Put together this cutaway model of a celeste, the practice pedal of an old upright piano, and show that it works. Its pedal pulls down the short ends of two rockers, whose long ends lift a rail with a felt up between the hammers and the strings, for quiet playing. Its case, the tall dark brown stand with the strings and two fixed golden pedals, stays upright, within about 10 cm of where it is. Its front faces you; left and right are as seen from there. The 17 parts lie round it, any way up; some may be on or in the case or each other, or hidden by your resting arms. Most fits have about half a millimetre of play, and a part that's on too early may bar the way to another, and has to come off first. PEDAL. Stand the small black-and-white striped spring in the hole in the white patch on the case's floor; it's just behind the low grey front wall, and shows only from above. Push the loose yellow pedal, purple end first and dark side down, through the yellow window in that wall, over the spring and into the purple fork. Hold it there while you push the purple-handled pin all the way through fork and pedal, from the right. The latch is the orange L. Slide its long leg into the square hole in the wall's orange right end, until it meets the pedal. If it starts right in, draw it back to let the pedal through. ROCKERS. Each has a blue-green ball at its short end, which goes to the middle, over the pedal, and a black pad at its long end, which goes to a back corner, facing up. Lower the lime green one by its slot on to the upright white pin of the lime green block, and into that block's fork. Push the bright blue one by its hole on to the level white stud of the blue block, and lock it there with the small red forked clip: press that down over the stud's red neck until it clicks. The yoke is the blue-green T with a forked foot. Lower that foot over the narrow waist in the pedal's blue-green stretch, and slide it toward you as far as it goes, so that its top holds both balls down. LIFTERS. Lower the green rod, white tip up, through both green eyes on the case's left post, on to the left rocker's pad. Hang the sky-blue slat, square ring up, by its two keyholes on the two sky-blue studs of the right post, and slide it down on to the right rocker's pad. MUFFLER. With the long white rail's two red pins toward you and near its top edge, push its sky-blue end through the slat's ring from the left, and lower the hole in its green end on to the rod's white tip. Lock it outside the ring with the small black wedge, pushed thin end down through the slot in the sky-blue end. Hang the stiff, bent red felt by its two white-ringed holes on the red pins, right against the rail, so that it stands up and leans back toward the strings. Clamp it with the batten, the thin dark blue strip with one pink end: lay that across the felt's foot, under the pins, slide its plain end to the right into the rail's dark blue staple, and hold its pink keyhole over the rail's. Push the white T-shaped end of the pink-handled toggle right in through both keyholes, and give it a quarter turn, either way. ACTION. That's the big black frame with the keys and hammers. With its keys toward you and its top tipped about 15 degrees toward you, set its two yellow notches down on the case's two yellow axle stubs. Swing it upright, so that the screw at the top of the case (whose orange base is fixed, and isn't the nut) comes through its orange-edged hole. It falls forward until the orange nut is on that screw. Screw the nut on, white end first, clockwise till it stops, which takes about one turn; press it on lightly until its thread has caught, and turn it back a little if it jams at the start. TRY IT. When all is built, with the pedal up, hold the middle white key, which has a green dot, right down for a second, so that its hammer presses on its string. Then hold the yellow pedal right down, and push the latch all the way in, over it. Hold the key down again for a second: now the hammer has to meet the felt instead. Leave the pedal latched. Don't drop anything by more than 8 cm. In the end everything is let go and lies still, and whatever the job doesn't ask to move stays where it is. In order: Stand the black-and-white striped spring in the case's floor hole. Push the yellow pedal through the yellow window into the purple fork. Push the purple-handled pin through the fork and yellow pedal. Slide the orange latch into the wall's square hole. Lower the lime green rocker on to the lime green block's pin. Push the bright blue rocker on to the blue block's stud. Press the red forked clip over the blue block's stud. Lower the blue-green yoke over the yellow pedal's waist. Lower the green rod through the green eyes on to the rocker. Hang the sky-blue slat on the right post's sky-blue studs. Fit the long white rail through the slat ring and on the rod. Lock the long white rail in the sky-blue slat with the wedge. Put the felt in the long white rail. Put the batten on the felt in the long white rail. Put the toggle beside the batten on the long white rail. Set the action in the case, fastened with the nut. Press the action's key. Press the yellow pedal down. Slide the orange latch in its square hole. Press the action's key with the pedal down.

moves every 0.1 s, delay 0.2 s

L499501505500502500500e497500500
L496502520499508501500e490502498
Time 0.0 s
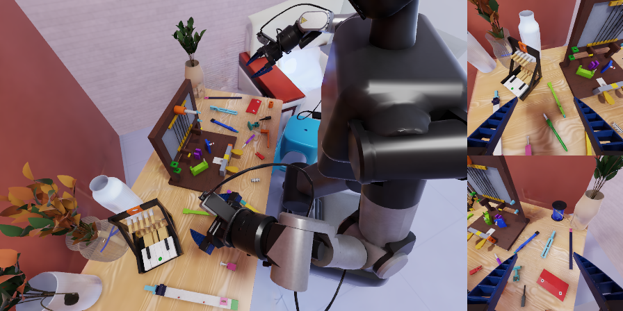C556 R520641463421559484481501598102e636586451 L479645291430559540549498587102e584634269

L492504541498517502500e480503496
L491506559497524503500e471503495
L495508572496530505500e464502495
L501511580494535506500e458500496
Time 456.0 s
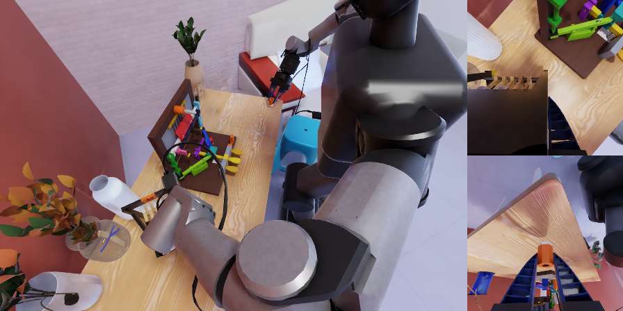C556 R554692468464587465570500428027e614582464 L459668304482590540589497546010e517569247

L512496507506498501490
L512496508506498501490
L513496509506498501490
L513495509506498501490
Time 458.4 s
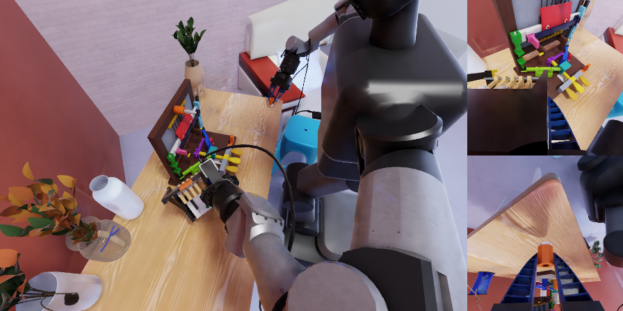C556 R554692468464587465570500428027e614582464 L481654325462561570580484557010e529563236

L511495515504497499490e499508499
L510496514503497500490e500510499
L511496514504496499490
L511496515504497499490
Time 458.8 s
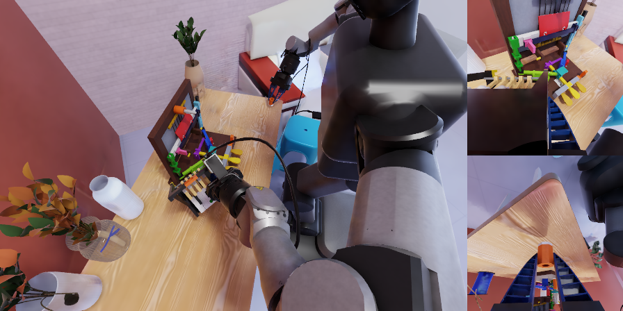C556 R554692468464587465570500428027e614582464 L484652329458557570577482561010e528564237

L510497512503498499490
L510498513502497498490
L509498514502496498490e495511503
L509497517502497498490e495514504
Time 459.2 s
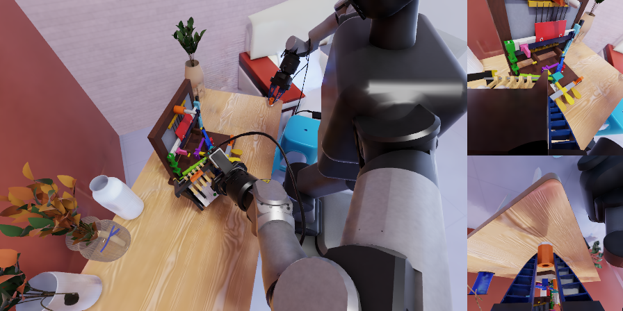C556 R554692468464587465570500428027e614582464 L486650334453554570573479565010e527567238

L508497516502496498490
L508497517502496498490
L509497518502496498490
L508496518502497498490
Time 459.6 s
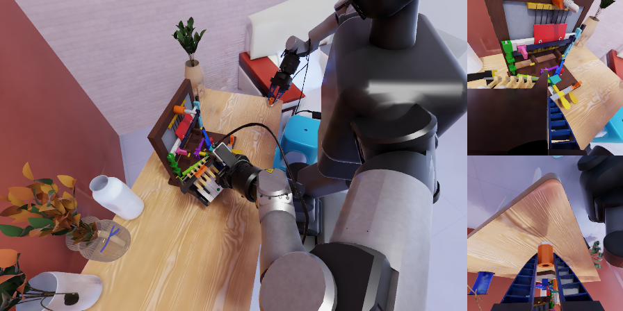C556 R554692468464587465570500428027e614582464 L488649339449554567568477570010e524571240

L508496516502498498490
L506496516501497499490
L506498517500496498490e489517514
L507498519500497498490e488517516
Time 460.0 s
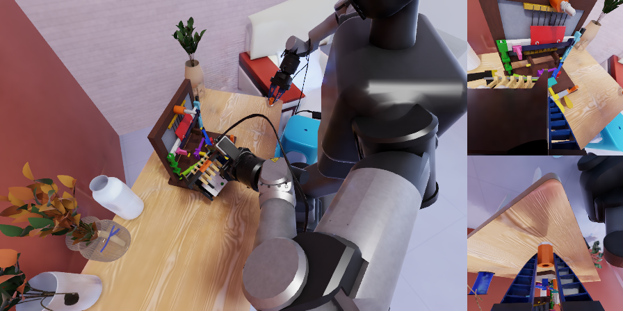C556 R554692468464587465570500428027e614582464 L490648344446554565562474574010e520575244

L506499518501496497490
L506499518500497497490
L506498519500497498490
L506498519500496499490
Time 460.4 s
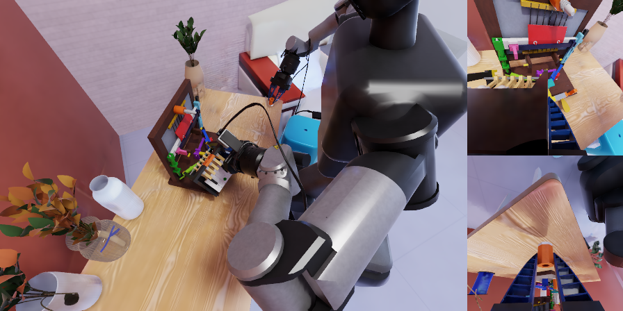C556 R554692468464587465570500428027e614582464 L491648350443556560556474578010e515581251

L506498516501497498490
L504499516500498498490
L501501516499497498490
L502501519499497498490
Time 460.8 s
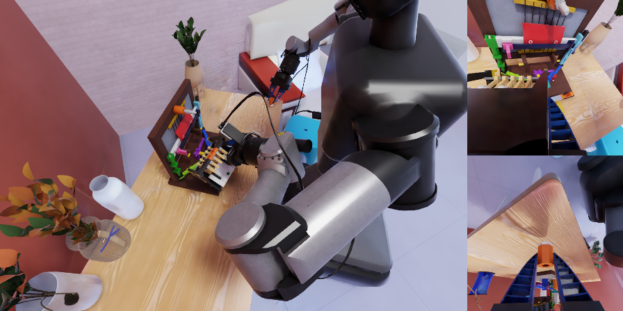C556 R554692468464587465570500428027e614582464 L492648355441558556551473582010e510586260

L502500518499496497490
L502500518499496497490
L501500518499497498490
L501501517499497498490
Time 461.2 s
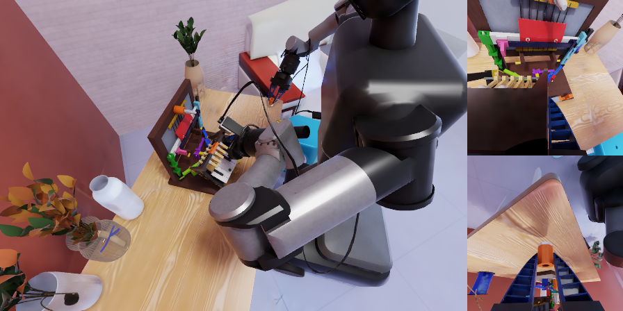C556 R554692468464587465570500428027e614582464 L492649361440562550545474586010e506589270

L501500512
L500499512498498498490
L498500513497497497490
L497498518497498497490
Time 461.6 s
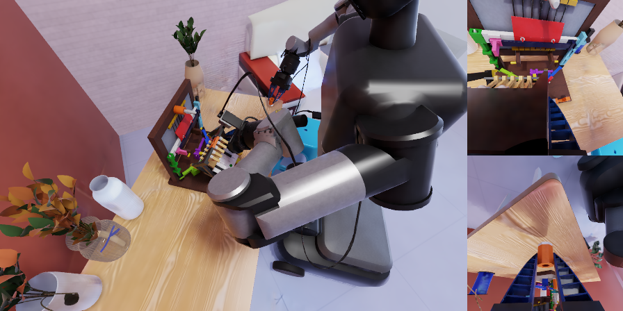C556 R554692468464587465570500428027e614582464 L492650366439565546540475588010e504591279

L497500517497498497490
L497499517497497498490
L497500516497497498490
L498499516497498498490
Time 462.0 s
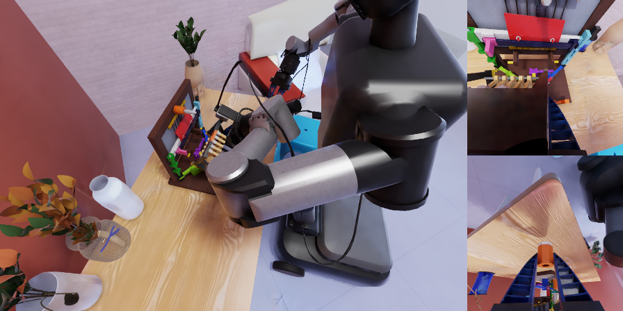C556 R554692468464587465570500428027e614582464 L490650371440570539535479591010e503590287

L496499514497499498490
L495498515496499497490
L494498514495498497490
L494497515496499498490
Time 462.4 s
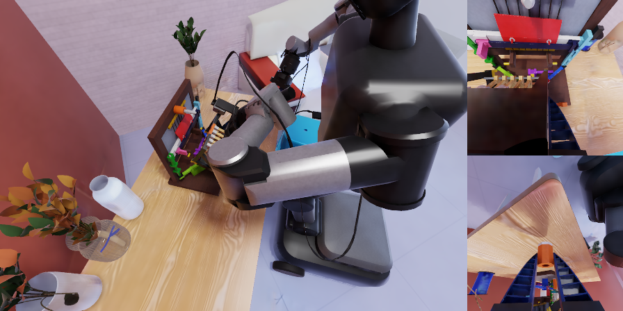C556 R554692468464587465570500428027e614582464 L488651376441574533531483594010e502589295

L494498514496499498490
L495499513497499497490e500490518
L496499512497499498490e501490517
L498499507
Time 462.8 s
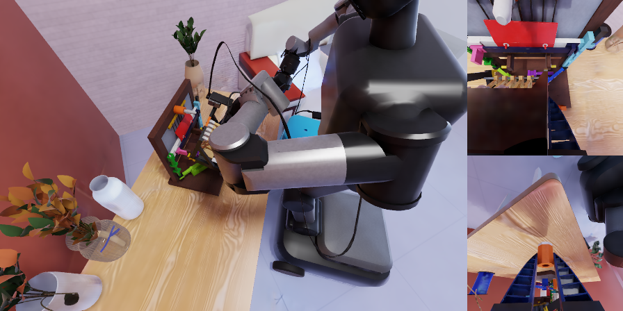C556 R554692468464587465570500428027e614582464 L485650381443578526528489595010e502587303

L499500507498500499490
L498500507497500498490
L497499509498500498490
L498499508498500498490
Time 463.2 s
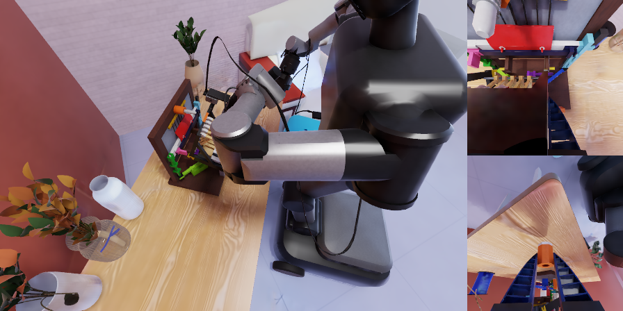C556 R554692468464587465570500428027e614582464 L483650383444580522527492596010e503584307

L498499507
L498499508498500499490
L499500507
L500499506499500499490
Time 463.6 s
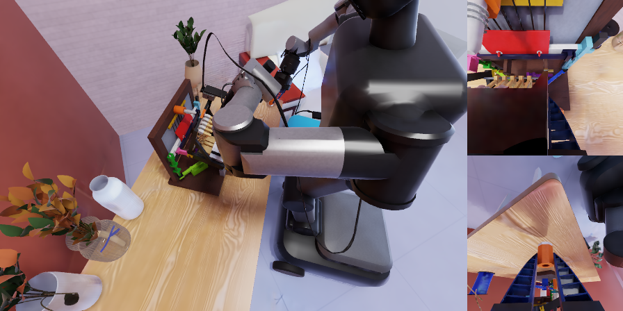C556 R554692468464587465570500428027e614582464 L481650385446582519526495596010e503583310

L500500505499500499490
L500500506498500499490
L500500506
L499499506499500499490
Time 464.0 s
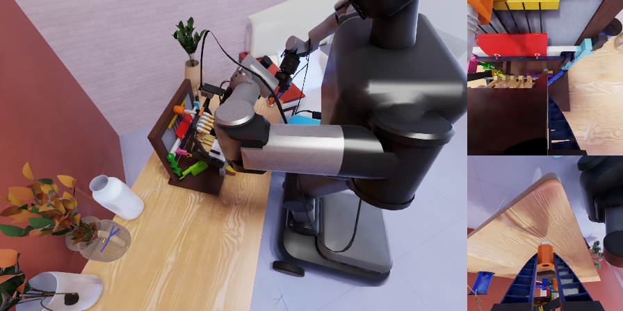C556 R554692468464587465570500428027e614582464 L480650387447583517525496597010e504583313

L499500506499500498490
L500499506499500499490
L500499506499500499490e502493509
L500500506498500499490e502493509
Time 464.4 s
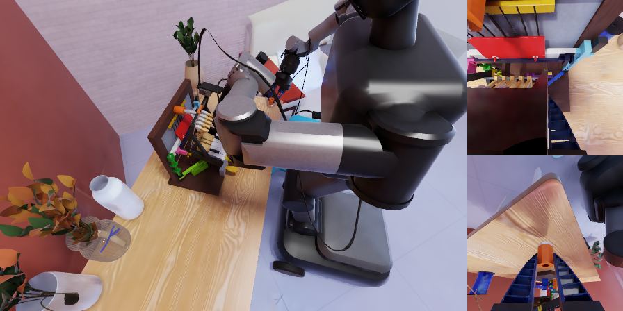C556 R554692468464587465570500428027e614582464 L479649388448584514524499597010e505582316

L498500505
L501501503
L502501502
L503501502
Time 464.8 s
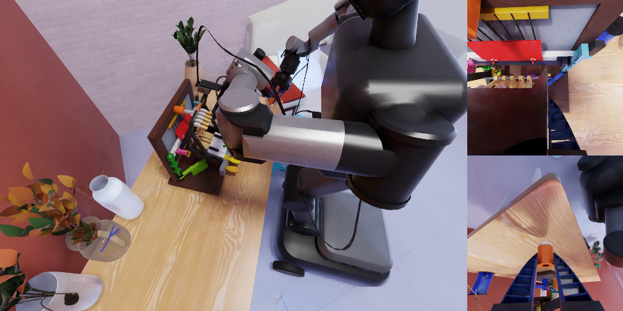C556 R554692468464587465570500428027e614582464 L478649390448585512524500597010e505580319

L502501502
L502501501
L502501501
L502501501
L502501501
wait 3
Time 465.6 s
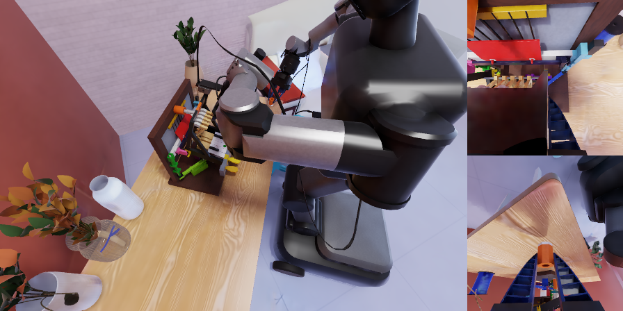C556 R554692468464587465570500428027e614582464 L478649390449585512524500597010e505580319

hold
L500503500500500499490
L500505500500500498490
L499506499
L499505499
L499505499499500499490
L499505499
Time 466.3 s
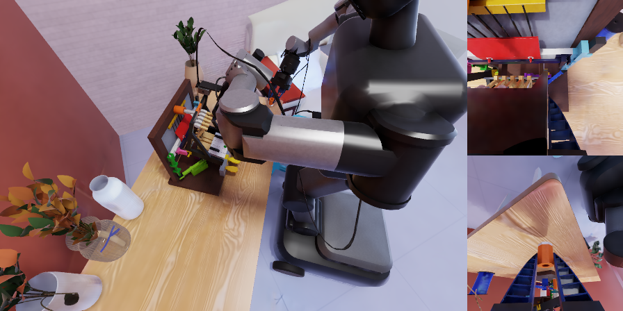C556 R554692468464587465570500428027e614582464 L478651390450586513524500597010e505581319

L499505500500499498490
L500504500
L499504500
L499504500
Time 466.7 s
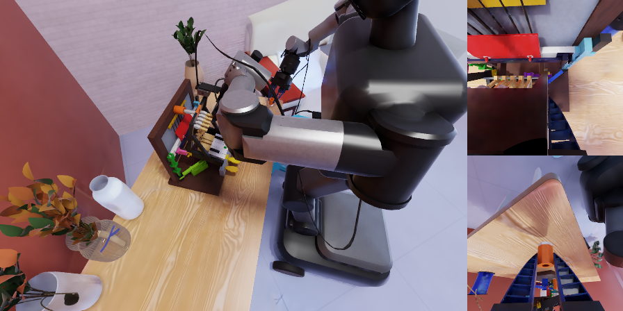C556 R554692468464587465570500428027e614582464 L478652390451587512524500597010e506582319

L499503500
L499504500e500496502
L498505500e500496502
L498502500
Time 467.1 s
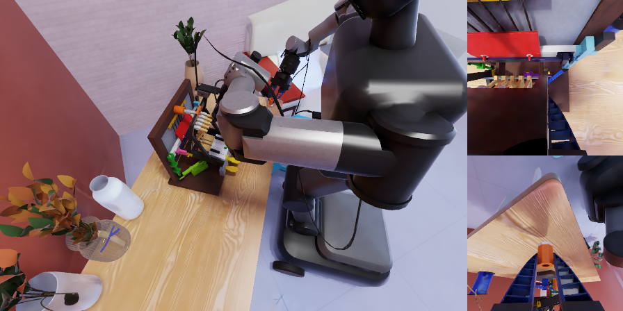C556 R554692468464587465570500428027e614582464 L478654390452587512524500597010e506582319

L498502500
L498503500
L499503500
hold
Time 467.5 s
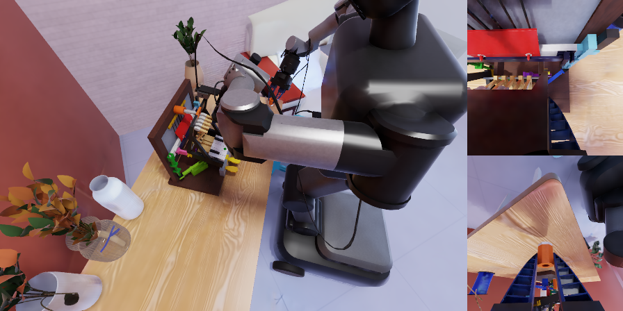C556 R554692468464587465570500428027e614582464 L478655391452587512524500597010e506581319

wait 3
L500502499500500502490
L502503499501500504490
L502503499501501505490
L502503499501501505490
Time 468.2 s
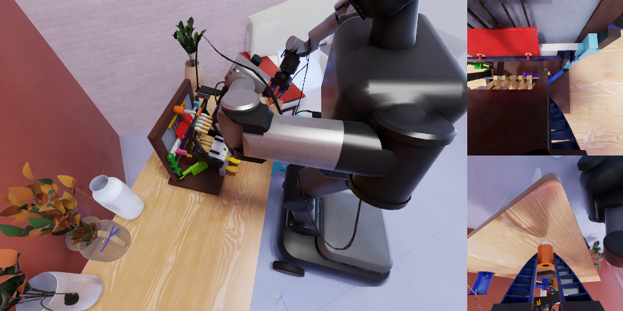C556 R554692468464587465570500428027e614582464 L478656391450586512524500597010e506582320

L502503499
L502503499
L502503499
L502503499
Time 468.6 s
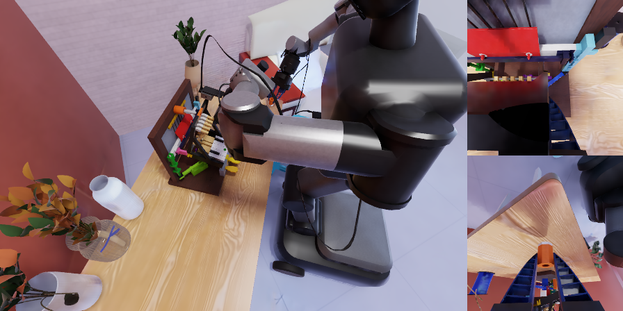C556 R554692468464587465570500428027e614582464 L478656391445583514524500597010e506582319

L502503499
L502503499
L502503499
L502503499
L502503499
L502503499
L502503499
L502503499
L502503499
L501501499
L500500500
L500500500500500500514
L500500500500500500508
L500500500500500500505
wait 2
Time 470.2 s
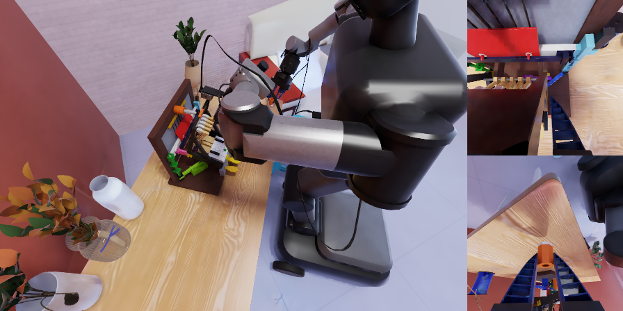C556 R554692468464587465570500428027e614582464 L478656391445583514524500597018e506582319

hold
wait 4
L507490499e499495499
L518473496e497486498
L520467495e496483497
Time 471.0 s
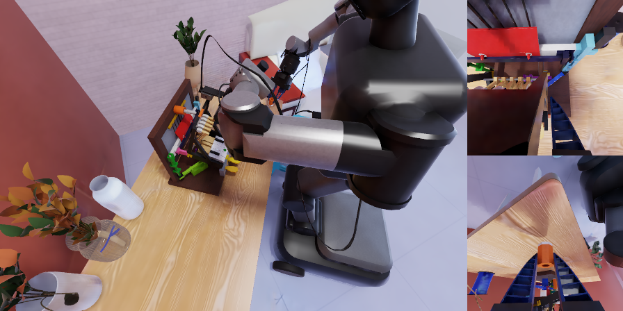C556 R554692468464587465570500428027e614582464 L479655390445583513524500597017e506582319

L510480498e498491498
L501494500
hold
hold
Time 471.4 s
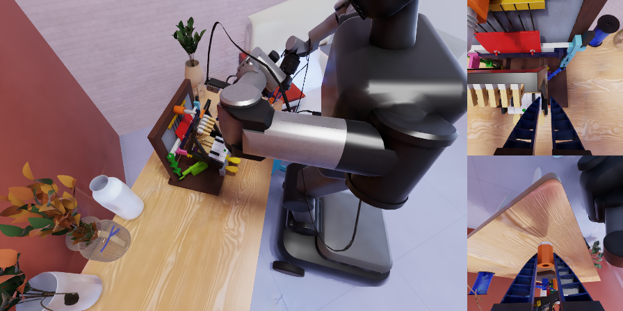C556 R554692468464587465570500428027e614582464 L485647389445583514525500597017e505578318

hold
L504502499502500496500e498502493
L517507497507501485500e493508478
L534507496514502472500e489515457
L542494496521502465500e490521439
L542474496528502464500e496523426
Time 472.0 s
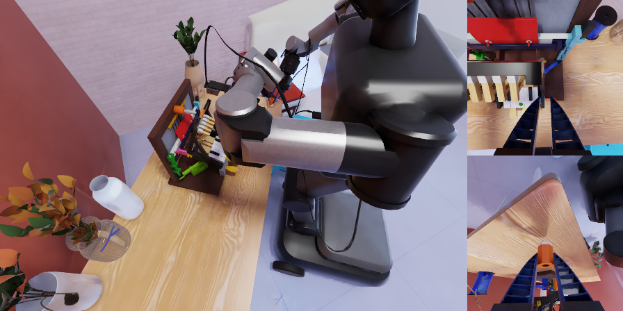C556 R554692468464587465570500428027e614582464 L490648389459589521525489596017e504580312

L533454492532500469500e504521420
L521442485532498476500e512515421
L512441481528498484500e518509430
L506451480521497490500e518504446
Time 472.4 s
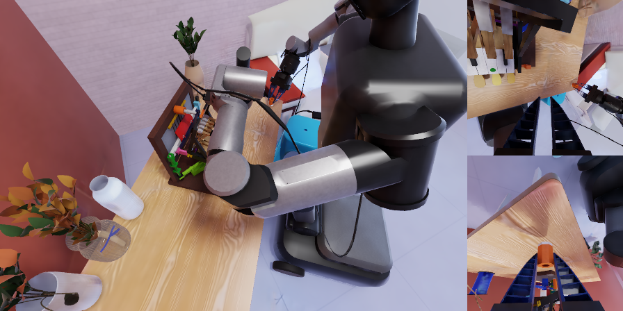C556 R554692468464587465570500428027e614582464 L506635387502582557513443581017e503587284

L503470486513498495500e513501467
L501488493505499498500e506501486
L501498498
hold
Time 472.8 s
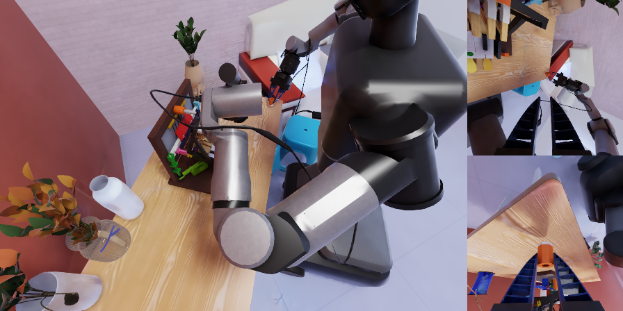C556 R554692468464587465570500428027e614582464 L508618381510563577502423564017e508589265

hold
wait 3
L500500501e501503499
L498500502504500499500e504509497
L493500503508499499500e509518493
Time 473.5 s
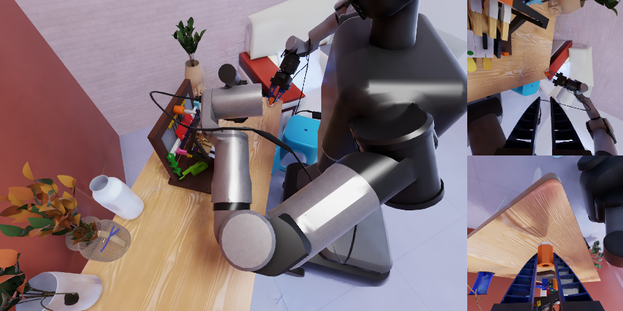C556 R554692468464587465570500428027e614582464 L509618381510563577502423563017e509590264

L488501501510497498500e515526491
L482501500513494498500e520531489
L475503496514492498500e526534487
L470508489514490499500e532536486
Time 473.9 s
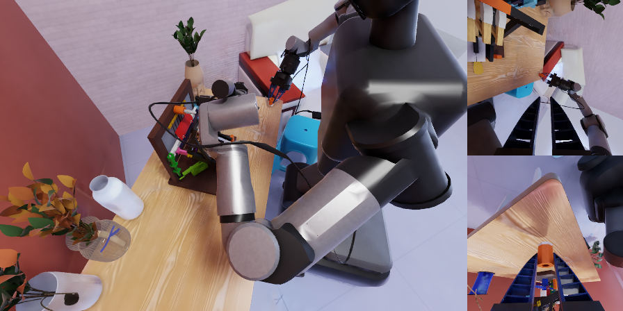C556 R554692468464587465570500428027e614582464 L506617382509553584500415553017e513597262

L464511482514487500500e537535485
L461516474511484501500e541532484
L461521468509483502500e543527486
L464524463507483502500e542522487
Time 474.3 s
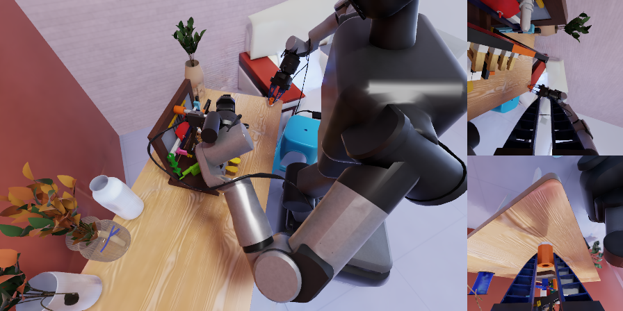C556 R554692468464587465570500428027e614582464 L493620377495535593494406535017e526611256

L468526461504484501500e540517489
L474523463501486502500e534512492
L481519469500489502500e527508494
L489513480500493501500e517504496
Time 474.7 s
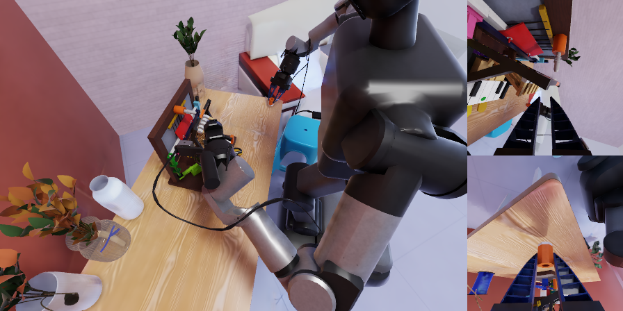C556 R554692468464587465570500428027e614582464 L479629363473527593492404525017e542619251

L495506492500497500500e507502498
L498501498
hold
hold
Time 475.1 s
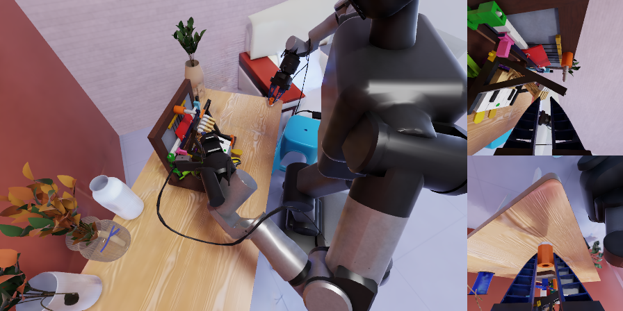C556 R554692468464587465570500428027e614582464 L475633356465526590491403524017e548621250

hold
L497499500500500500482
L494498501500500500482
L492496502501500500494
L493496502
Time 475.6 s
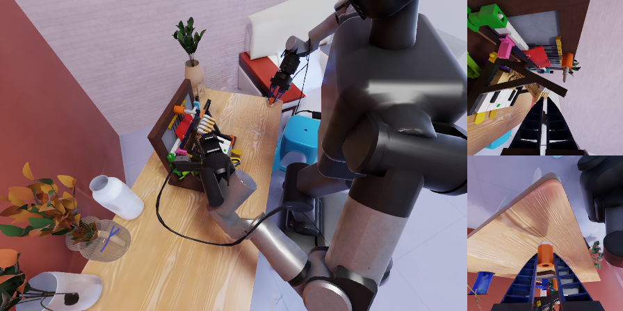C556 R554692468464587465570500428027e614582464 L475633356465526590491404525006e548621250

L496497501
L496497502
L495497502
L494497502
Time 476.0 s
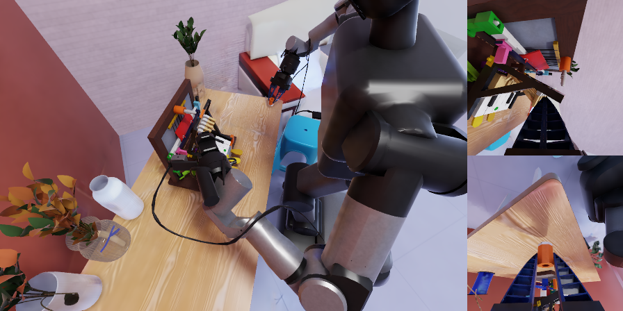C556 R554692468464587465570500428027e614582464 L472632356465526590491403524000e546621251

L497498501
L497498502
L496498502
L496498502
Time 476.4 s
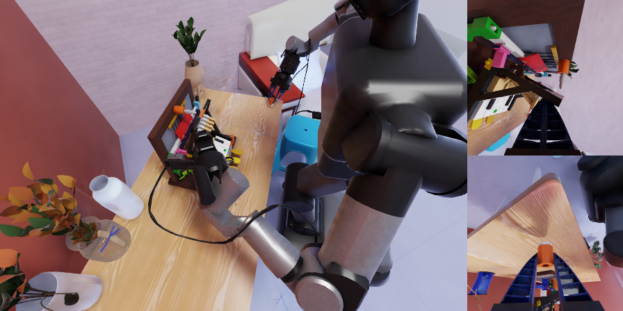C556 R554692468464587465570500428027e614582464 L470631357465526590491403524000e544621251

L496498502
L496498502
L498498502
L498498502
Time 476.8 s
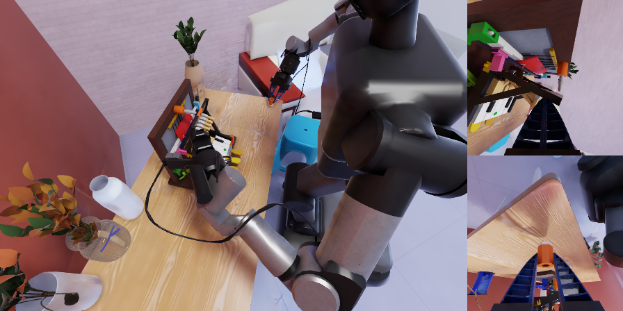C556 R554692468464587465570500428027e614582464 L468631357465526590491403524000e543621252

L497499502
L496498502
L496498502
L496498502
